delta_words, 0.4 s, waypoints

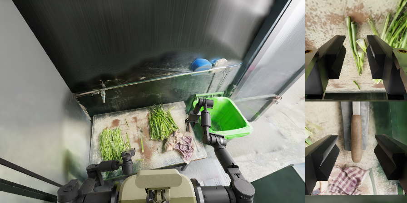R 367 1157 673, 0 100 0, 100 0 -5, 44. L -188 1197 447, -11 88 47, -98 -1 -20, 26. Camera 1245, 1 77 64, 100 -1 0

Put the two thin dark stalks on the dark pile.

R right 0 open 2 L right 5 down 28 away 12 cw 1 tipright 1 open 2
